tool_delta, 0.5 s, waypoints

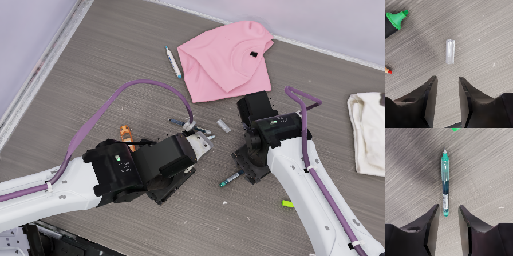R 123 688 148, 13 99 8, 55 -1 -84, 27. L -63 660 110, 29 93 21, 66 -4 -75, 28. Camera 740, 0 94 34, 100 1 0

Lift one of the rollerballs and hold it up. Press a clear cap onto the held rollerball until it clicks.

R505496493501503502500 L500507517501499506499
